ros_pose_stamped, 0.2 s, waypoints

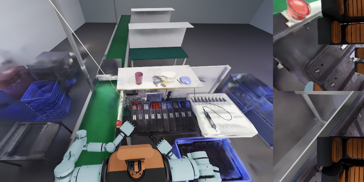R 269 -224 44, 45 2 -89, -86 -26 -44, 145, tips -79 -43 124, -126 -204 92, -100 -217 87, -14 -82 62, 5 -92 53. L 402 23 134, 24 5 -97, 92 -34 21, 77, tips -76 68 112, -90 156 115, -66 168 113, -12 83 62, 8 91 52. Camera -84 0 1219, 68 -4 -73, -6 -100 0
right_pose: {position: {x: 0.2687, y: -0.2242, z: 0.0438}, orientation: {x: -0.773, y: 0.592, z: -0.176, w: 0.147}}
right_gripper: {position: 0.1446}
right_thumb: {thumb_x: -0.0788, thumb_y: -0.0426, thumb_z: 0.1237}
right_index: {index_x: -0.1256, index_y: -0.2040, index_z: 0.0916}
right_middle: {middle_x: -0.1004, middle_y: -0.2169, middle_z: 0.0865}
right_ring: {ring_x: -0.0141, ring_y: -0.0815, ring_z: 0.0617}
right_little: {little_x: 0.0055, little_y: -0.0919, little_z: 0.0528}
left_pose: {position: {x: 0.4020, y: 0.0227, z: 0.1343}, orientation: {x: 0.810, y: 0.572, z: 0.114, w: 0.049}}
left_gripper: {position: 0.0767}
left_thumb: {thumb_x: -0.0763, thumb_y: 0.0680, thumb_z: 0.1123}
left_index: {index_x: -0.0899, index_y: 0.1560, index_z: 0.1151}
left_middle: {middle_x: -0.0659, middle_y: 0.1675, middle_z: 0.1127}
left_ring: {ring_x: -0.0121, ring_y: 0.0828, ring_z: 0.0619}
left_little: {little_x: 0.0083, little_y: 0.0914, little_z: 0.0522}

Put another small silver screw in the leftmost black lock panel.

finished: true
